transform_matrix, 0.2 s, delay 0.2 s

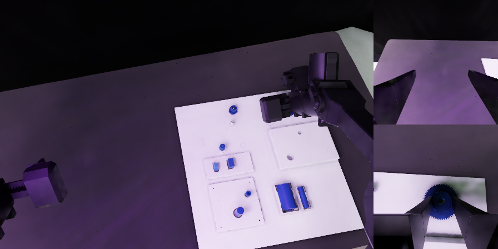R 477 -339 33, 49 0 -87, 1 -100 0, 29. L 352 245 267, 74 -2 -68, 0 -100 3, 86. Camera 157 -4 754, 40 -8 -91, -21 -98 -1
right matrix: 0.871 0.008 0.490 0.477 0.008 -1.000 0.002 -0.339 0.490 0.003 -0.871 0.033; gripper: 0.029
left matrix: 0.677 -0.004 0.736 0.352 0.017 -1.000 -0.022 0.245 0.735 0.028 -0.677 0.267; gripper: 0.086

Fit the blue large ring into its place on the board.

right matrix: 0.871 0.007 0.492 0.473 0.006 -1.000 0.003 -0.301 0.492 0.000 -0.871 0.064; gripper: 0.000
left matrix: 0.676 -0.004 0.737 0.352 0.017 -1.000 -0.022 0.245 0.736 0.027 -0.676 0.267
